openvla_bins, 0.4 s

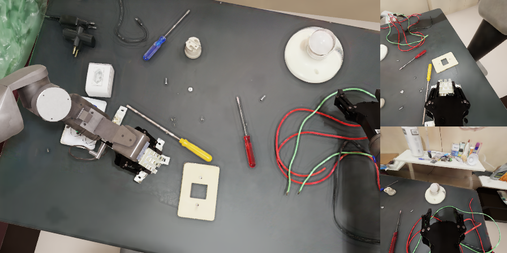R 342 -63 874, -2 -63 78, 100 -1 1, 70. L -83 70 908, 61 48 63, -50 85 -16, 38. Camera 986, 0 -24 -97

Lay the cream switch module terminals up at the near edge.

128 128 128 128 128 128 255 102 143 127 110 152 115 86
